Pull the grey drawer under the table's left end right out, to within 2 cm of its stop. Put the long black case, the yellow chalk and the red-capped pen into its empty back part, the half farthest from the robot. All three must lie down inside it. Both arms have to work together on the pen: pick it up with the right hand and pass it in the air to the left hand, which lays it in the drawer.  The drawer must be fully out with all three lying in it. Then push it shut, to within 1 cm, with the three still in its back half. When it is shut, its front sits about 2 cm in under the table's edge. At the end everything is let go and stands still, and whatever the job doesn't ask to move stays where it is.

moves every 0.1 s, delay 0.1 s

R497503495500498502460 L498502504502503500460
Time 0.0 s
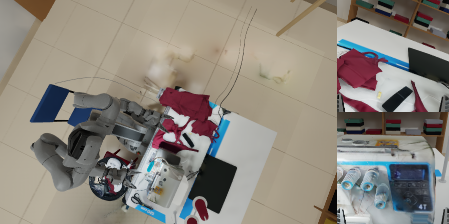C587 R442758127587533463461499408119e320694220 L506759234583535457468467411119e354709292

R494506490501496504460 L497504508504505501460
R491510482502494507460e475522465 L494507511507509502460e511492536
R489513476502492509460e468529451 L492508514509512501460e516487547
R494511484501492507465 L492508507508511501467
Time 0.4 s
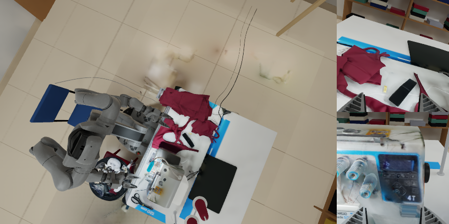C587 R438762120585541468466498406054e315699212 L505761240579539453461474412055e356708299

R494511484501492507489 L490510508507510502490
R489514477502491509500 L490511514509511502500
R491513480502492508500e487522453 L492510512507510502500e514487527
R493513481502492507500e489517450 L492510511507510503500e516485528
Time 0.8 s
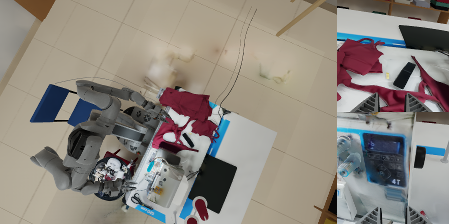C587 R433767112583552478477496403029e308710195 L502765245571546448448484416032e360703311

R489517477502491509500 L490511514509512502500
R490515478501492508500 L491510512508510502500
R491515479501492508500 L492510512508510502500
R488518477502492509500 L491510513508511502500
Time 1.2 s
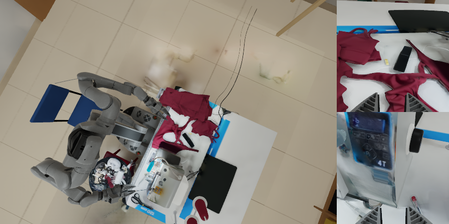C587 R428773103578561489489496401029e305715175 L499768251563554444437493423032e366697320

R489518477502493508500 L491511513508510502500
R490519477502493508500 L492510514508510502500
R490522476501492508500 L492510516509511502500
R490522475501493508500 L492510516509510502500e517481517
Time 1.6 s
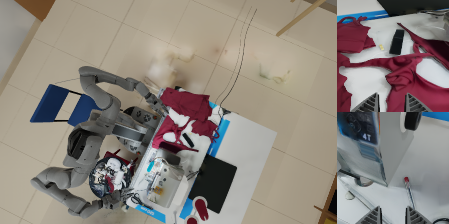C587 R423781094571571498500498400029e305716157 L496772257553562442427499432032e371692326

R490522475500493507500 L492510515509510501500
R490524475500493507500 L491511516509511501500
R491524478501494507500 L492510516509511502500
R496513486500496504500 L491511519511513502500
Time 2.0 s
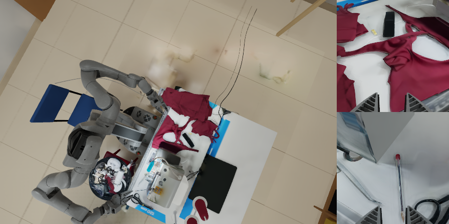C587 R418790084563577506509500400029e308715143 L493775264543570444418506444032e378686332

R500504495 L490513522512515502500
L489515523513515502500
L488515523513515502500
L488514523513516503500
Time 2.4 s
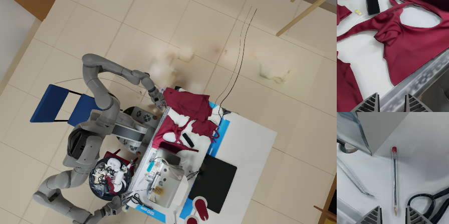C587 R418792082561579507511500401029e310715139 L489780273531580449408512462032e386679337

L488514524513516503500
L488514524513516502500
L488514524513516502500
L488514524513516503500
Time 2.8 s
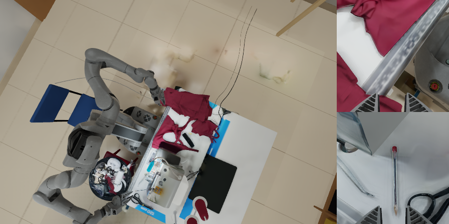C587 R418793082561579507511500401029e310715139 L485786284517591461402514489032e396671340

L488514524513516503500
L488514524513516503500
L488514524513516503500
L488514524513516502500
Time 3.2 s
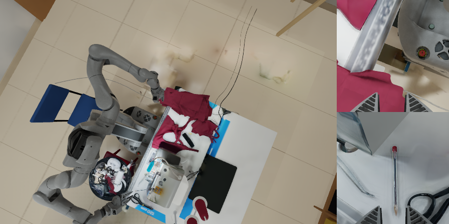C587 R418793082561579507512500401029e310715139 L481791293508596474401511510032e404667342

L488513524513515502500
L487513524513515503500e526482499
L488513523512515503500e526484499
L490509514507510503500
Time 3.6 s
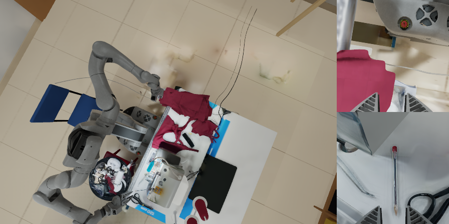C587 R418793082561579507512500401029e310715139 L478796303502600491405505532032e412662342

L493511509504505502500
L496513510503503500500
L497513509502503500500
L498511508
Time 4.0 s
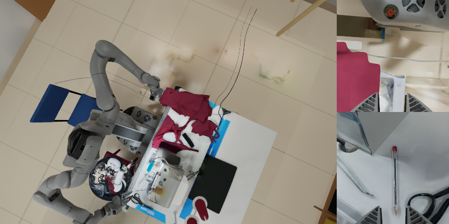C587 R418793082561579507512500401029e310715139 L475801307500600497408501539032e416661342

L498509506501502500500
L498507505
L498506504501502500500e499507501
L499505504e499507501
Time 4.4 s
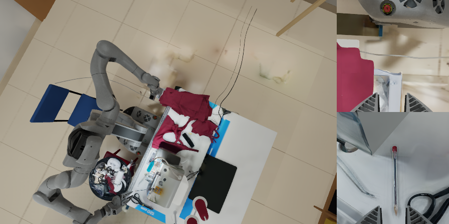C587 R418793082561579507512500401029e310715139 L474804309499600498409500541032e418661342

L501504503501501500500
L500504504
L500504504
L501503504
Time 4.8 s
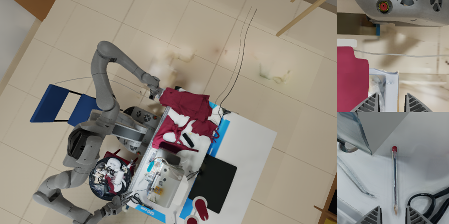C587 R418793082561579507512500401029e310715139 L473806310499600499409499542032e418663342

L501502501
hold
hold
hold
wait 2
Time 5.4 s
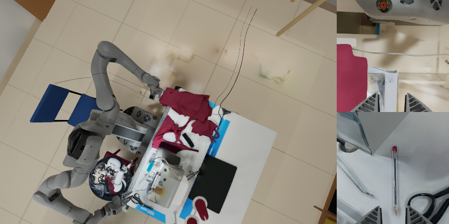C587 R418793082561579507512500401029e310715139 L473806311499600499409499542032e418663342

hold
R502500500 L500502500
R503501500 L500503500
R504502500 L500503500
R504503499 L500504500
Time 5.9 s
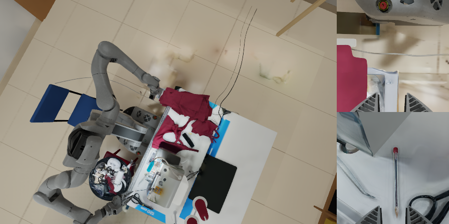C587 R418793082561579507512500401029e311715138 L473807310499600499409499542032e418663342

R503502499 L501503501
R503502499 L501502501
R504502499 L501503501
R505502499 L501504500
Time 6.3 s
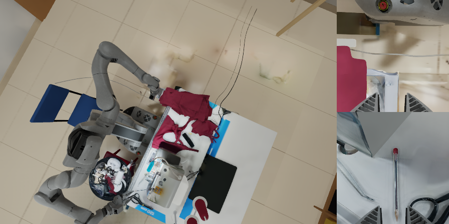C587 R420794082561579507512500401029e311715138 L473808310499600499409499542032e419664342

R504502499 L501504500
R503501500 L501502501
R503502500 L501502501
R504502500 L501503501
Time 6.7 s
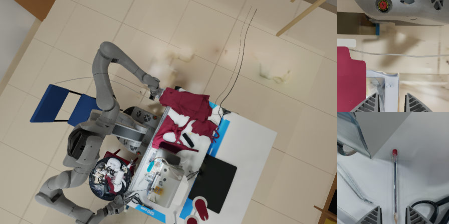C587 R421794082561579507512500401029e312716137 L473810310499600499409499542032e420665342

R505502500 L500504501e499506501
R505502500 L501504501e499506501
R503501500 L502502500
R503501500 L500502501
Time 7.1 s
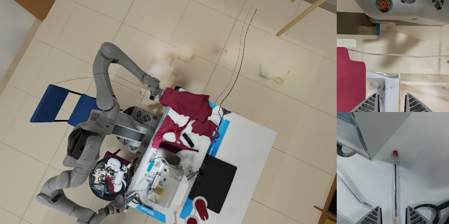C587 R423795082561579507512499401029e313717136 L473811310499600499409500542032e420666342

R505502500 L500503501
R505502500 L501503501
R505501500 L501504500
R504501500 L500503501
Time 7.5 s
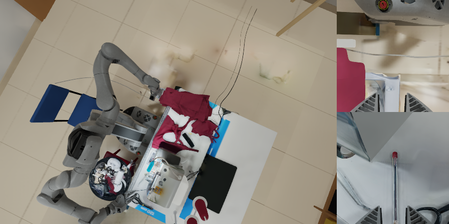C587 R425796082561579507512499401029e314717136 L473812309499600499409499542032e421667342

R504501501 L501502501
R504501501 L501503501
R505502501 L501504501
R506502501 L501504501
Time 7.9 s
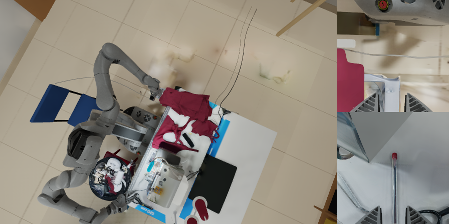C587 R426797083561579507512499401029e314718135 L473813309499600499409499542032e422668342

R504501501 L501502501
R504500501 L501501501
R505501501 L501501502
R506502501 L500501502
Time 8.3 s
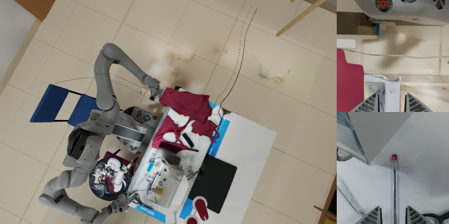C587 R427797083561579507512499401029e315718134 L473814309499600499409499542032e422668342

R505502501
R504501501 L500501501
R504501501
R505501501
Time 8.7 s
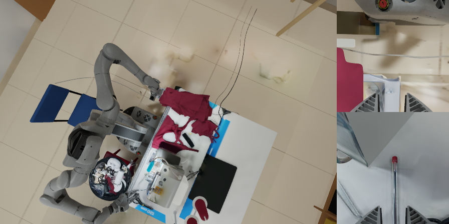C587 R429798083561579507512499401029e316719133 L473815310499600499409499542032e422668342

R505501500 L500501500
R505501500
R504501501
R503502501
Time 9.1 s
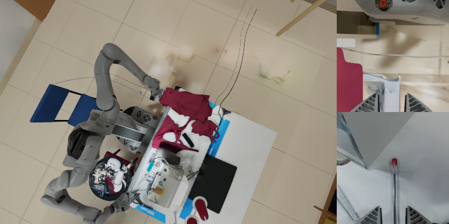C587 R431799083561579507512499401029e317720133 L473815310499600499409499542032e422668342

R502504501
R502504500
R502503500
R501502500
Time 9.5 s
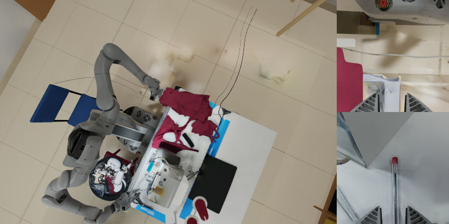C587 R431801083561579507512500401029e317720132 L473815310499600499409499542032e422668342

R501502500
hold
R500501499
hold
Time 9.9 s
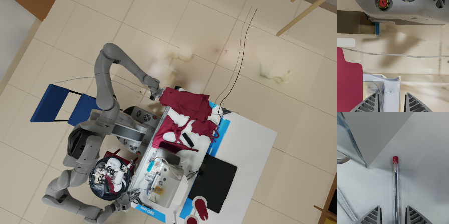C587 R431801084561579507512500401029e318720132 L473815310499600499409499542032e422668342

R500501499
R500502499
R500502499
R501501498
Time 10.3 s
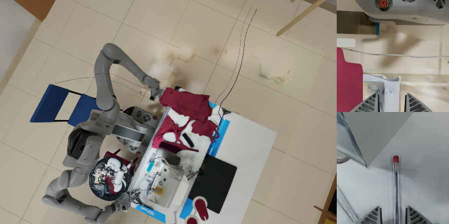C587 R431802084561579508512500401029e318720132 L473815310499600499409499542032e422668342

R500501498
R500502498
R500502499
hold
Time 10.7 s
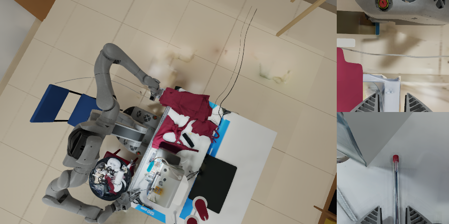C587 R431802084561579508512500401029e318721133 L473815310499600499409499542032e422668342

R500501499
R500502499
R500502498
R500500500
hold
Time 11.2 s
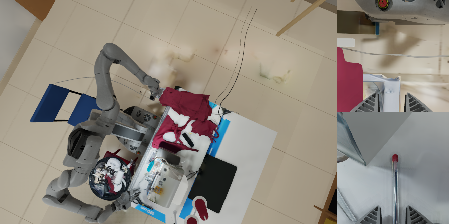C587 R432803083561579507512500401030e318721133 L473815310499600499409499542032e422668342

hold
hold
hold
L501501500
R499501500 L502502500
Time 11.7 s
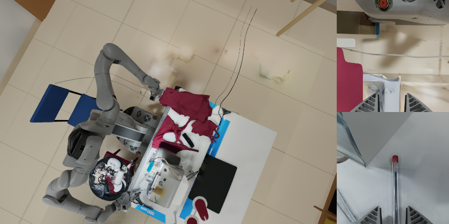C587 R432803083561579507512500401030e318721133 L473815310499600499409499542032e422668342

R500501500500500500477 L501501500501501500484
R500501500500500500477 L500501499501501500484
R500500500500500500493 L499500499500500500493
L498500499
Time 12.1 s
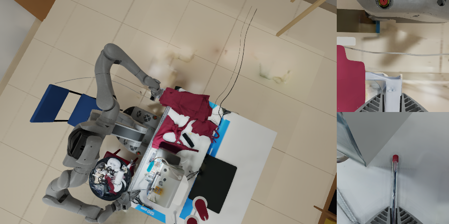C587 R432803084561579507512500401005e318721133 L474815310500600501410499543020e423669342

L498500499
L498500499
R498493499 L491500502500500501507
R497487499 L484500505
R494478501 L473500510
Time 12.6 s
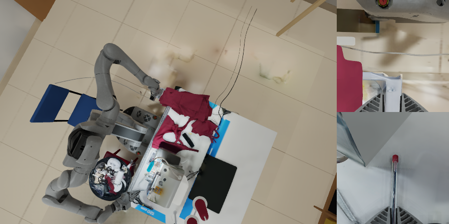C587 R431801083561579506512499401005e317720133 L473815311500600501409499542020e422668342

R492473503 L466500514
R495483505 L475500510
R488485508 L477500509e477497499
R480478509 L474500510e471497498
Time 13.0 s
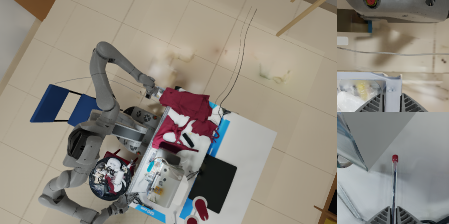C587 R428793083561579506512499401005e315717134 L463815315499600501410499543020e415664342

R481482510 L477500509
R478484512 L478500508
R474481512 L475500510
R473482513 L474500510e474496495
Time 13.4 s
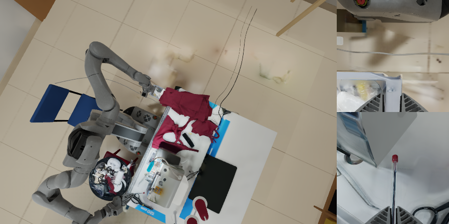C587 R420785085561579506512499401005e310714139 L455815319500600501410500543020e406663341

R485490510 L473500511e471498494
R496497506 L476500510
R502498503 L478500508
R503497503 L484500505
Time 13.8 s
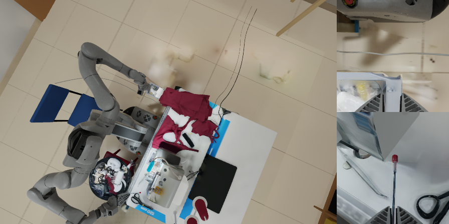C587 R414782087561579506511499401005e306711144 L446815323500600501410499543020e397661340

R502497503 L486500504e482502495
R502497502 L487500504e480504494
R501498501 L489500503
L491500502
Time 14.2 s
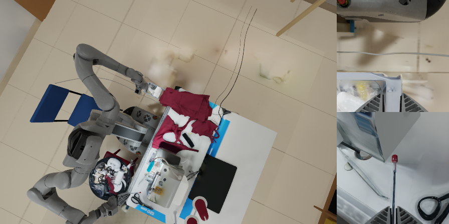C587 R414782088561579507512500401005e306711144 L441815326499600501410499543020e392661338

L492500502
L494500501e489504496
L494500501e488505496
L496500500
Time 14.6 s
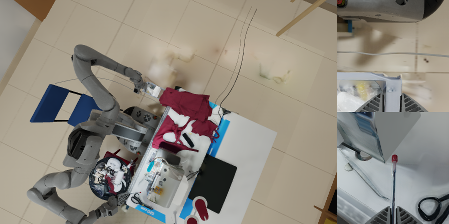C587 R415782088561579507512500401005e306711144 L439815327499600501410499543020e389661337

L495500500
L494500501
L494500501
L495500500e493503497
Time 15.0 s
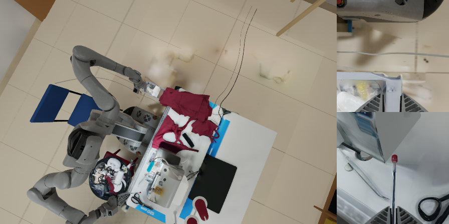C587 R415782088561579507512500401005e306711144 L438815327499600501409499542020e387661336

L497500499e493504498
hold
hold
hold
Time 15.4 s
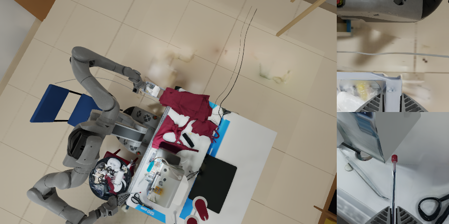C587 R415782088561579507512500401005e306711144 L437815328499600501409499542020e386662336

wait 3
R501499510502500499500 L499500499499500500514
R502497519503500499500 L499500499499500500514
R502496530504501499500 L500494499500500500510
R501496535505502499500 L501488499
R501496536506502498500 L499485499
